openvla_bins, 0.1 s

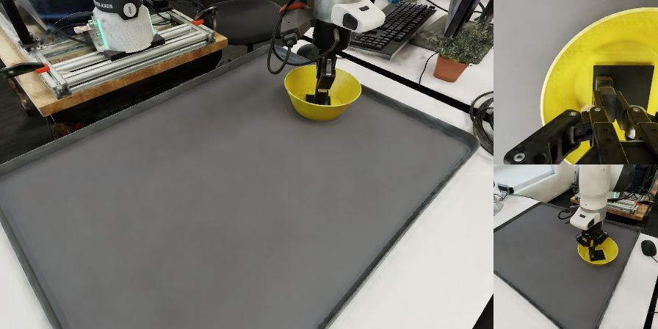R 169 -166 740, -1 69 72, 13 -71 69, 15. Camera 475, 1 -70 -72

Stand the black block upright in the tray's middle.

124 120 114 128 128 128 1
